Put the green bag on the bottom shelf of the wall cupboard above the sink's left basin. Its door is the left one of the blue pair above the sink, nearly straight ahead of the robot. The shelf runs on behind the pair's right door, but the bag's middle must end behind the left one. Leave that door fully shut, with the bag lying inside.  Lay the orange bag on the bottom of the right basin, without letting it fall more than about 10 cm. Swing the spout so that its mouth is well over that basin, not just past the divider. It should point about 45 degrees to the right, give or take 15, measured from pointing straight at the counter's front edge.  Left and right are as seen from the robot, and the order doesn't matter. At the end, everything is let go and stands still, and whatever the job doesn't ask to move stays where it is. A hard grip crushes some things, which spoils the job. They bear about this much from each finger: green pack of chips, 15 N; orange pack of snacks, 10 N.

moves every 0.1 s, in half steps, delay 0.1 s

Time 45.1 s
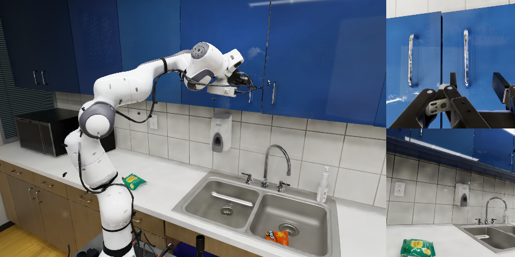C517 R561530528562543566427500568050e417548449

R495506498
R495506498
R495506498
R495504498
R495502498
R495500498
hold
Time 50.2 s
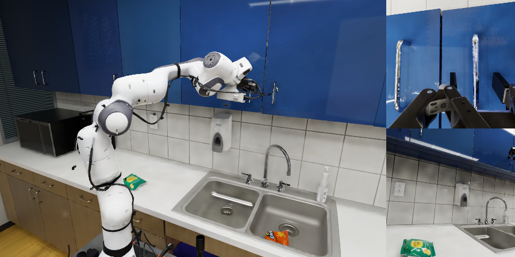C517 R573538540562542566427500568050e429548455

R497504499501500502460
R498502501501500502460
R500502500500500500460
R500500500500500500463
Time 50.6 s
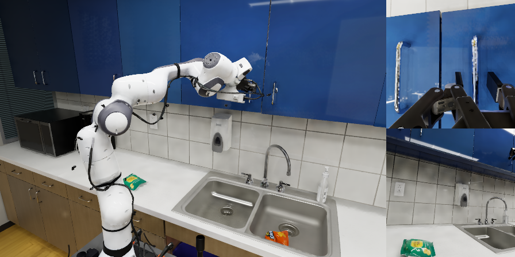C517 R572539540562543566427500568032e429548455

R500500500500500500473
R500500500500500500482
R500500500500500500491
R500500500500500500492
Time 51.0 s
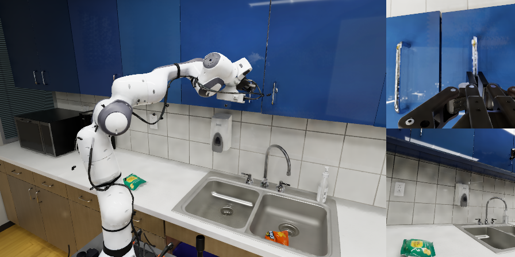C517 R572539540562543566427500568008e428548454

R500500500500500500492
R500500500500500500492
R483500476499504503492
R465500451497508503492
R452500432495510504492
R439500418494512506492
R430500411494514506492
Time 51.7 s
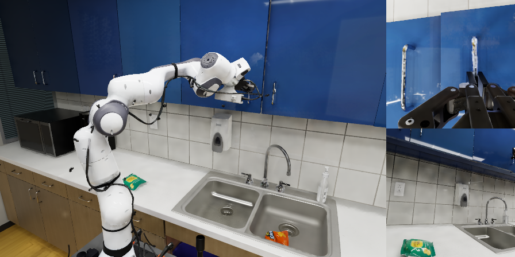C517 R569539535562543565428500569008e424548452

R428500413492516507492
R425500416492516507492
R422500420491518505492
R424500425493516505492
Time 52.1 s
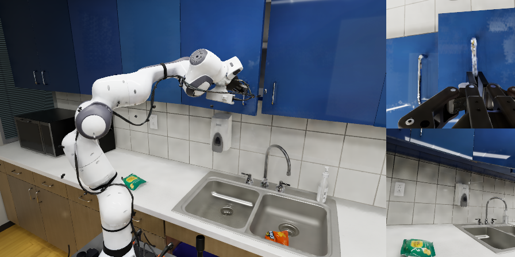C517 R560539524564547561432499573008e413549448

R421500428493518505492
R417500430491518505492
R419500435491518505492
R416500439491518505492
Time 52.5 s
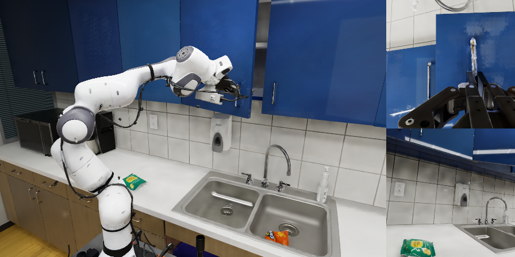C517 R550539514566549557436498576008e402551444

R413500442491518505492
R416500445491518505492
R411500449491520505492
R408500452491520505492
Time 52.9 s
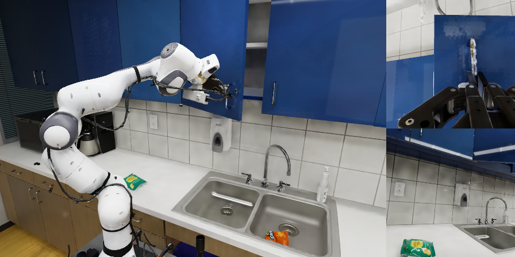C517 R538539505567553552440498580008e390556442

R412500457491520505492e423544500
R409500460493520505492e425546499
R408500463492518503492
R412500468492516503492
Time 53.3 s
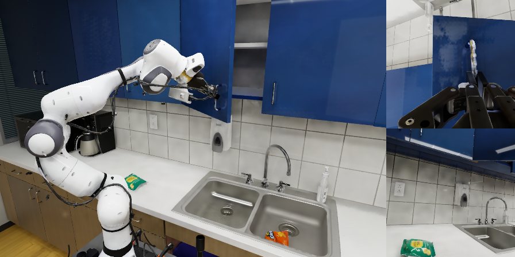C517 R525539499568556547445498583008e379562441

R407500472492514503492
R406498474494514502492
R410498479494514502492
R407498483494512502492
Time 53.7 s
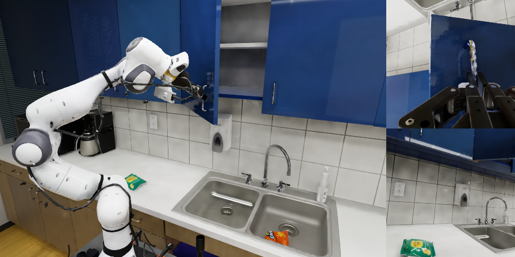C517 R512539494569558544447498585008e370569439

R405498485494512500492
R409498488494512500492
R408498493494512500492
R409498496494512500492
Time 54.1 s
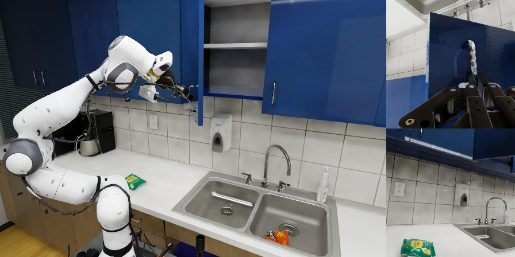C517 R498539492568559543448498585008e363577438

R416498498494514500492
R441498500496512499492
R452498502496512499492e481526505
R463498505496512499492
